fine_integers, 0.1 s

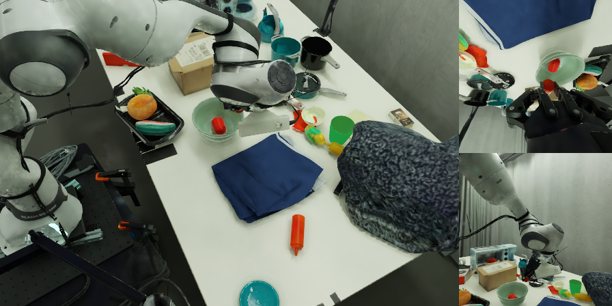R 594 46 149, 1 57 -82, -98 16 9, 30. Camera 255 -604 929, 25 53 -81, 91 -42 0
59433,4560,14944,-17068,20585,6318,2975

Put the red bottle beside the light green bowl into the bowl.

54590,5226,12694,-17522,21583,6213,37
